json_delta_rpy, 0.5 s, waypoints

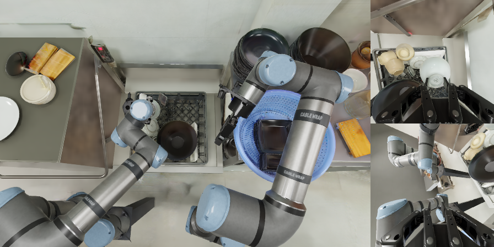R 366 -199 610, -72 48 -50, 46 -21 -86, 32. L 574 109 354, 35 10 -93, 94 -11 34, 46. Camera 229 -89 1268, 29 1 -96, 2 -100 -1

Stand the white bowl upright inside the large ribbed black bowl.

{"right": {"position": {"x": 48.4, "y": 162.8, "z": 7.7}, "rotation": {"roll": 6.8, "pitch": 17.4, "yaw": -20.6}}, "left": {"position": {"x": -128.5, "y": -21.2, "z": 121.5}, "rotation": {"roll": -31.9, "pitch": -23.5, "yaw": -13.4}, "grip": 0.06}}
